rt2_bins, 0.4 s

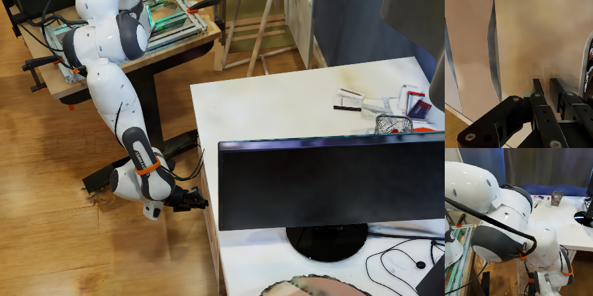R 512 -6 -312, 26 72 -65, 21 61 76, 15. Camera 1294 -366 1205, -51 28 -81, 48 88 0

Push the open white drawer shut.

0 127 127 128 129 128 127 206
